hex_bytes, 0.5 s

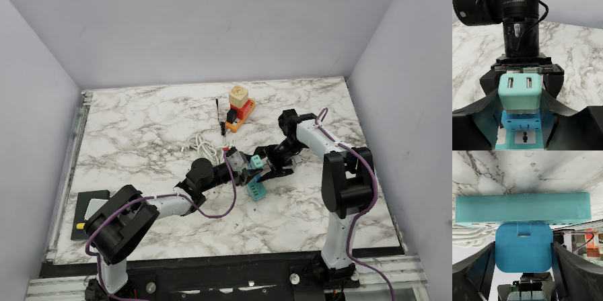R 94 827 342, -50 84 -23, 40 -1 -91, 65. L 85 751 336, 92 -1 40, 40 2 -92, 41. Camera 889, -1 89 45, 100 1 0

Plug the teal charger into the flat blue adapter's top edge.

800800800800800800BD37F4800801800800800FFF
